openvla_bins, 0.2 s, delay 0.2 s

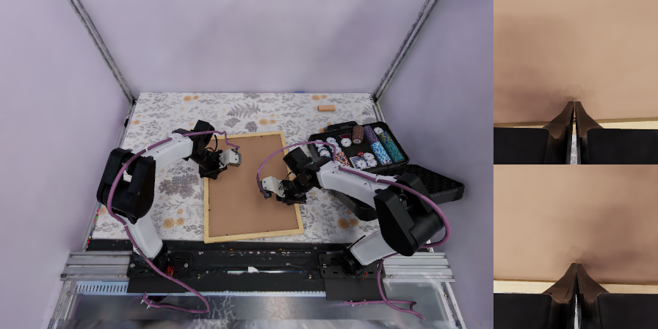R 147 135 873, -41 52 75, -10 -84 53, 2. L -117 44 928, 46 45 76, 5 85 -53, 2. Camera 854, -2 -51 -86

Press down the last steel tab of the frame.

139 97 129 129 148 128 58 116 117 119 127 109 127 58
